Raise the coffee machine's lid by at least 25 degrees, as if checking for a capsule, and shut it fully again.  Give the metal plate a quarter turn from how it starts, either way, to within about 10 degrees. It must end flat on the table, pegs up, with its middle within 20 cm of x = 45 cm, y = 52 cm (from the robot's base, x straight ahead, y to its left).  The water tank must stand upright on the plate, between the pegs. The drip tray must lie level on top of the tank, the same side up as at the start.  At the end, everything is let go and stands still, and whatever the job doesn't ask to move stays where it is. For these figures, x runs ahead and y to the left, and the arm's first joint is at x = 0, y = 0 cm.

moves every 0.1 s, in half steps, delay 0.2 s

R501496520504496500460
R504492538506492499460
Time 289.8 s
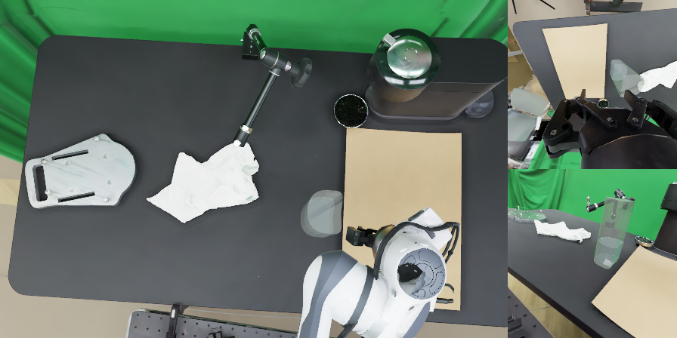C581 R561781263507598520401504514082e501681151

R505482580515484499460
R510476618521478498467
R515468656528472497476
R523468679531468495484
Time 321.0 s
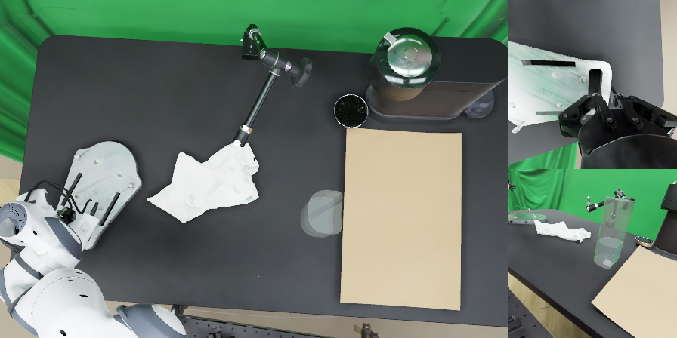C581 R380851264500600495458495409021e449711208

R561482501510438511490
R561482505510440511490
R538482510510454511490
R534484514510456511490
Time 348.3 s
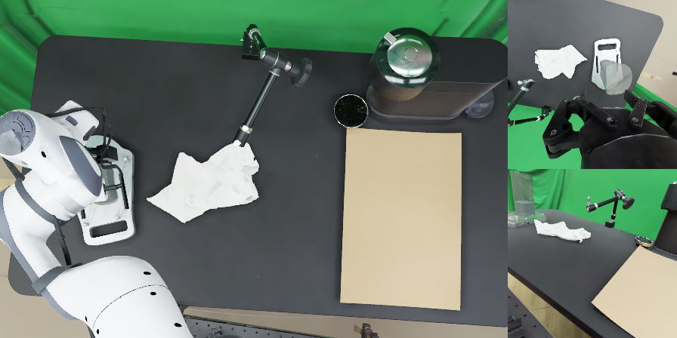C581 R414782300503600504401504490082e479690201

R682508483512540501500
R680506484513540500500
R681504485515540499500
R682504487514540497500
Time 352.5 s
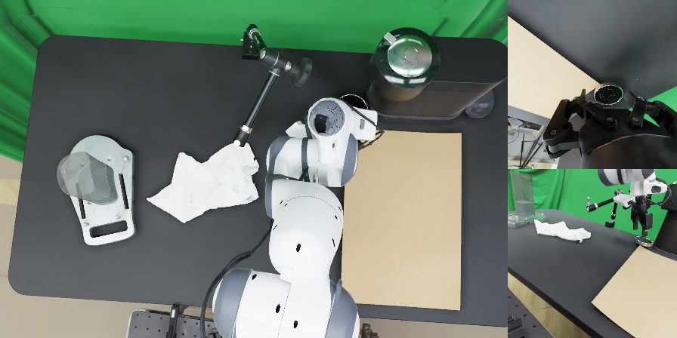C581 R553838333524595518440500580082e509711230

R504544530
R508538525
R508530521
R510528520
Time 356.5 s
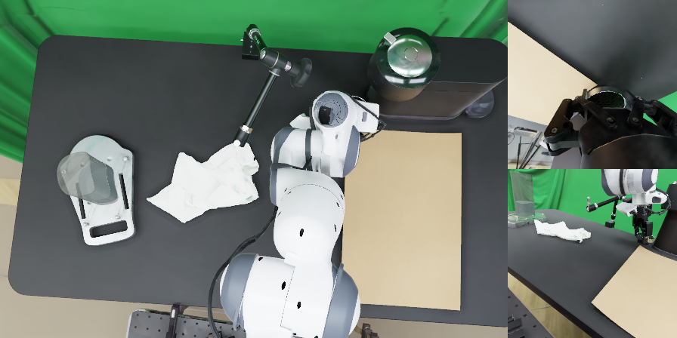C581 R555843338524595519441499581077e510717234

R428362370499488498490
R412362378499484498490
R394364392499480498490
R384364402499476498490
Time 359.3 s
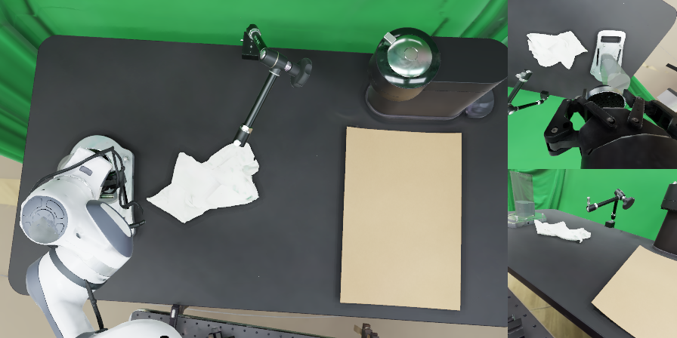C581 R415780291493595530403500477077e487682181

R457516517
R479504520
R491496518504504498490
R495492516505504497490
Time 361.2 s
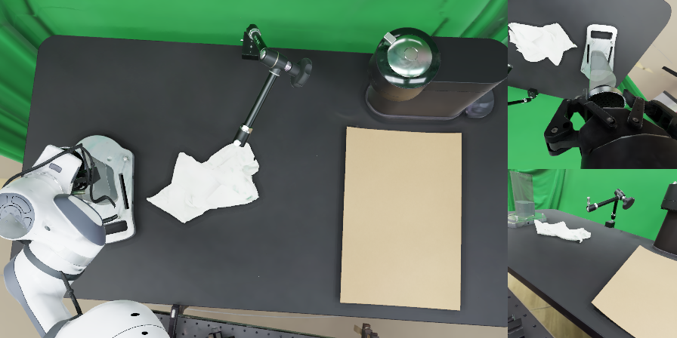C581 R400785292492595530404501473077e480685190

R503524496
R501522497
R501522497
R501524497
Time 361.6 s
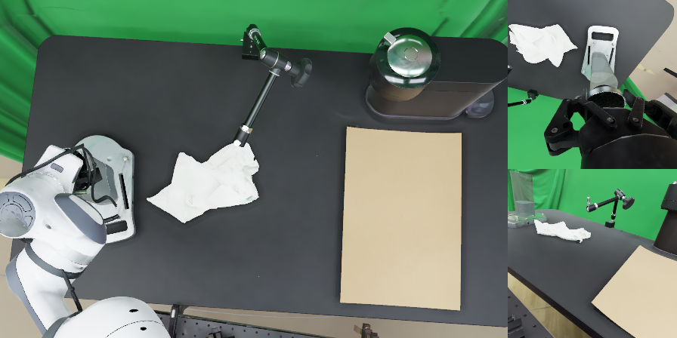C581 R401788292494596529404502473077e480685191

R499524498
R499518498503500505490
R499514498503500505490
R499508498503500505490
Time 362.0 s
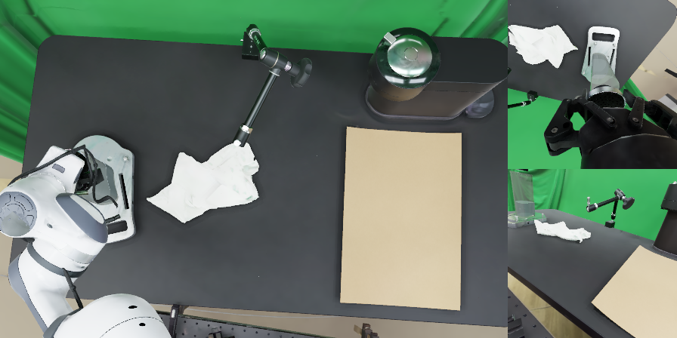C581 R401790292494596528404502473077e479686192

R499504498503500505490
R498504496503500505490
R498504496503500505490
R500504496
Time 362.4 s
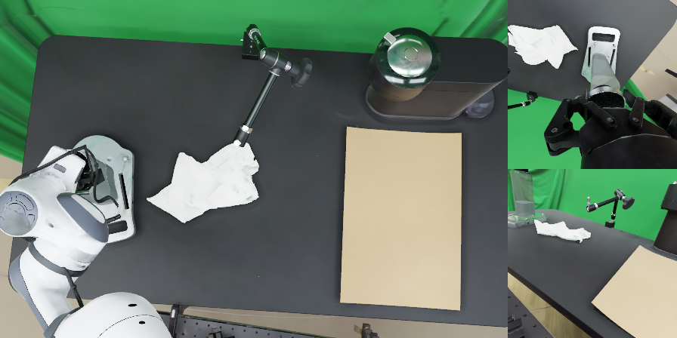C581 R401791292494596528404502473077e479686192

R503502496
R503500496
R503496496
R503494496
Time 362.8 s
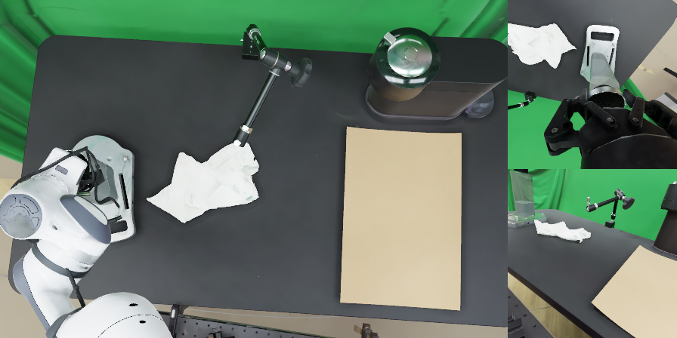C581 R401792292492595529404501473077e479686192

R503494496
R501494497
R501496497
hold
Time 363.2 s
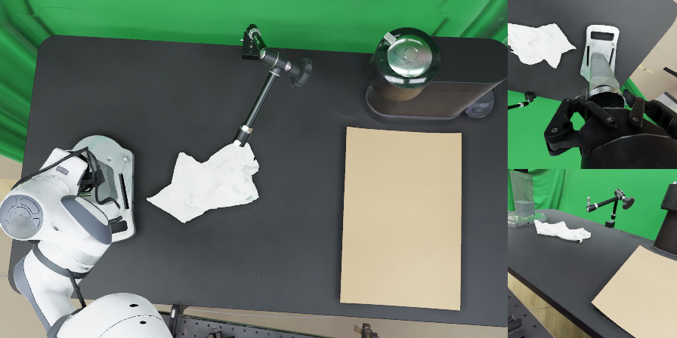C581 R401792292492595530404500473077e479686192

hold
hold
R500502500500500500514
R500502500500500500505
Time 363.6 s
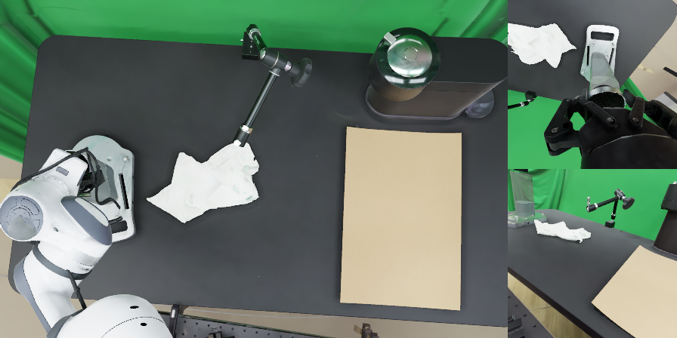C581 R401791292492595530404500473077e480686191

R500502500500500500505
hold
hold
hold
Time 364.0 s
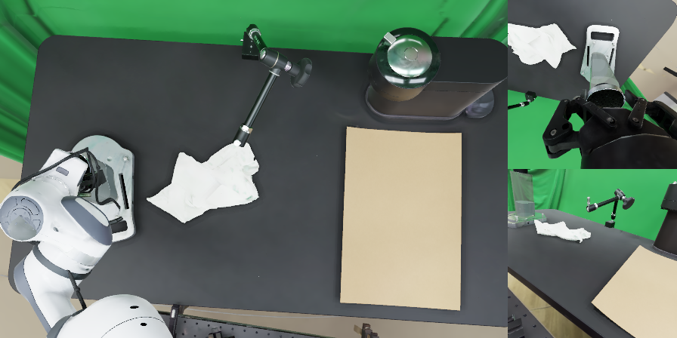C581 R401792292492595530404500473082e480686191

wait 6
R502496490
R504492482
R509478469
R512462458
R513436451
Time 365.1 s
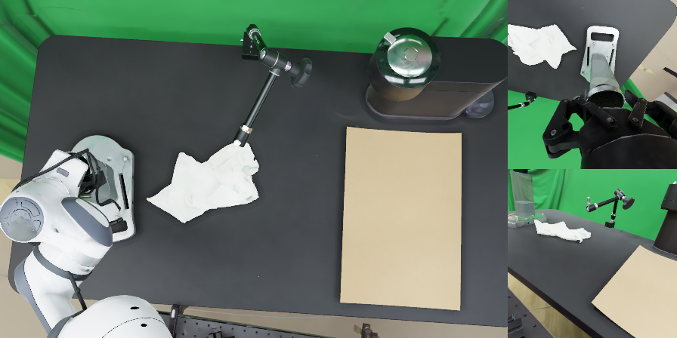C581 R401792291492595530404500473082e480685190

R518416446
R521406443
R521404445
R520422450
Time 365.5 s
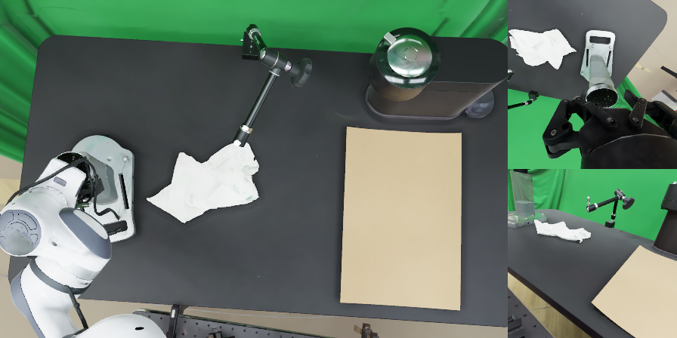C581 R402784286491595531404499474082e483683184

R517440458496496497500
R512468470496496497500
R508488480496494496500
R504500487496494496500
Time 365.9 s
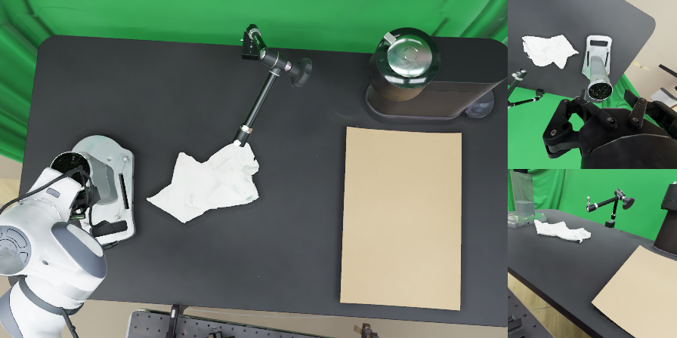C581 R404771281491594532403499475082e488681176

R501504488496494496500
R502502490496496496500
R500500491496496496500
R498498492496496497500
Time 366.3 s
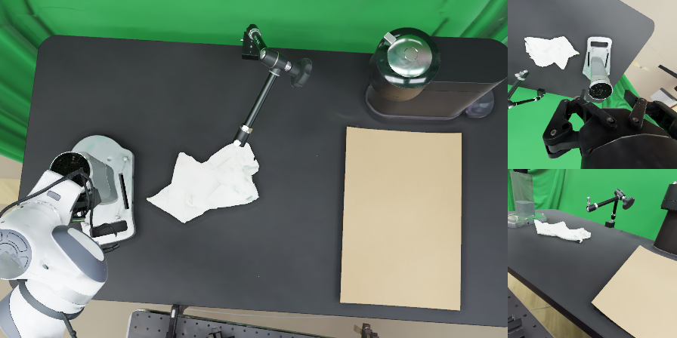C581 R405770280491594532403499475082e489680174

R498496496
R498494501
R500494504
R500494504
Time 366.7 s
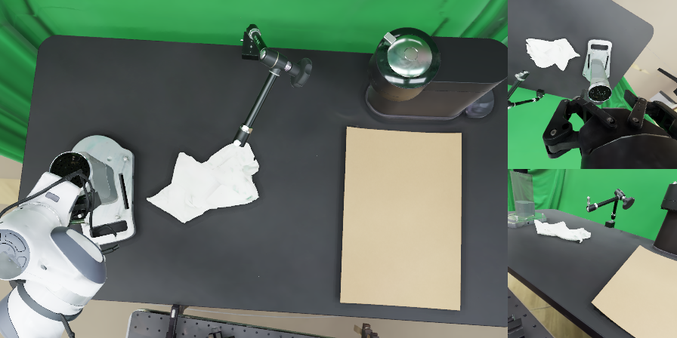C581 R405771278492595530404500473082e489680174

R500498504
hold
hold
hold
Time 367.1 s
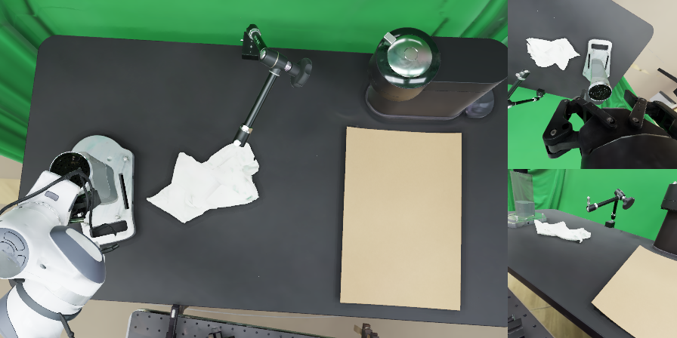C581 R405770279492595530404500473082e489680174

hold
hold
hold
hold
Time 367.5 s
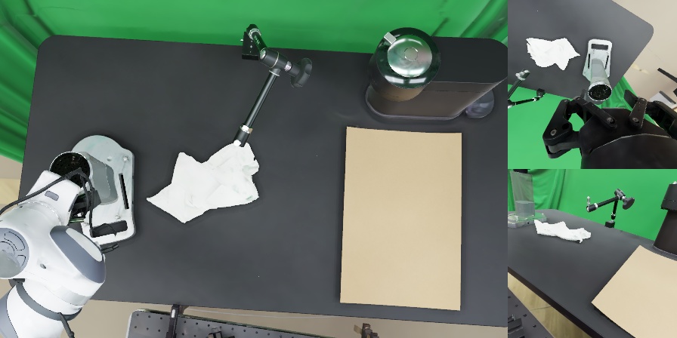C581 R405770279492595530404500473082e489680174

hold
hold
hold
hold
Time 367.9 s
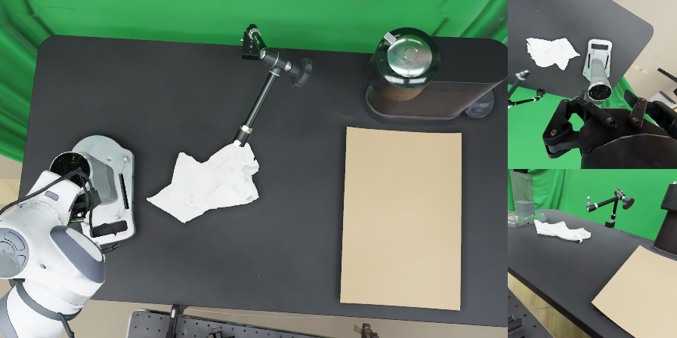C581 R405770279492595530404500473082e489680174

hold
hold
hold
hold
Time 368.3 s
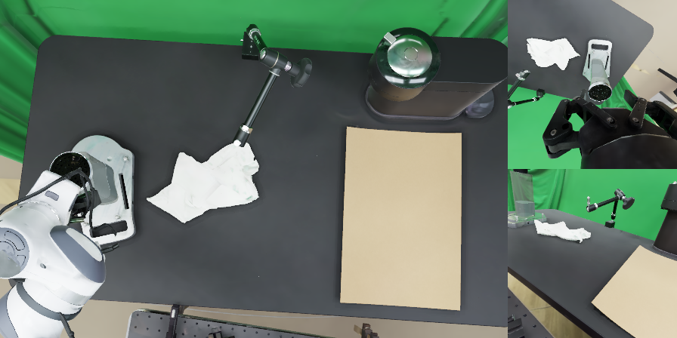C581 R405770279492595530404500473082e489680174

done
